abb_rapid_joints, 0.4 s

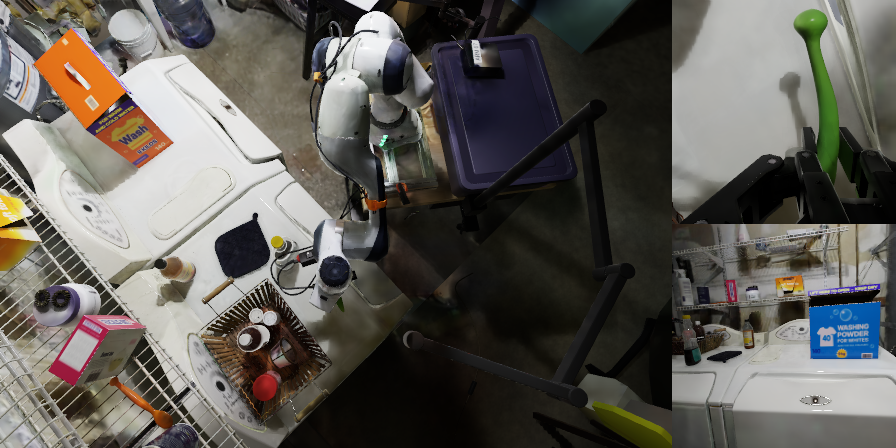R joints 35 27 33 -110 -20 131 -22, 263 564 68, 1 -1 -100, -98 -18 -1, 18. Camera 272 660 1192, -4 -25 -97, -99 14 0
MoveAbsJ [34.6,27.4,32.8,-109.7,-19.9,131.5,-21.5], vmax, fine, tool0;
g_MoveTo 17.7;

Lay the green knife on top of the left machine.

MoveAbsJ [37.3,36.9,30.0,-100.7,-22.9,131.2,-21.2], vmax, fine, tool0;
g_MoveTo 0.0;
